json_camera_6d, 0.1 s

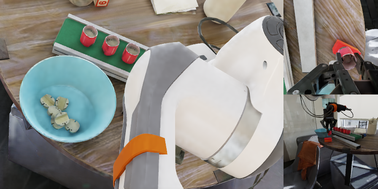R 39 84 705, -33 42 84, -25 82 -51, 29. Camera 711, 31 -43 -85
{"arm": {"position": [0.039, 0.084, 0.705], "rotation": [0.910, 0.379, 0.167, -0.248, 0.823, -0.512], "gripper": 0.029}}

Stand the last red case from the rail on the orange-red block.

{"arm": {"position": [0.026, 0.089, 0.705], "rotation": [0.912, 0.389, 0.133, -0.274, 0.815, -0.511], "gripper": 0.000}}
